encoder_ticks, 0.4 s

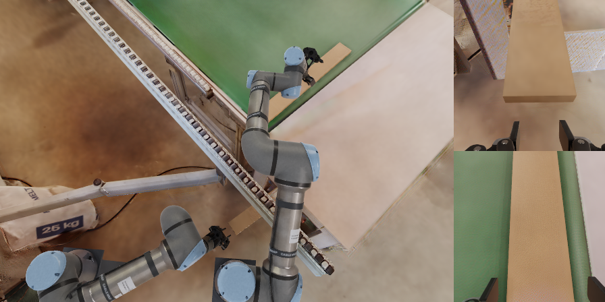R joints -94 -152 -43 -51 71 35, 930 -597 500, 36 -35 -87, -70 -72 0, 87. L joints -147 -189 -92 53 95 -5, 231 -260 12, 43 -52 -74, -78 -63 -1, 43. Camera 21 -275 1606, 41 2 -91, 6 -100 0
978,321,1561,1465,2859,2451,87,373,-98,999,2646,3123,1992,43

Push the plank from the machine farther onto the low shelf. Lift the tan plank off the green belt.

966,248,1649,1449,2870,2435,88,380,-89,1074,2564,3119,1997,44
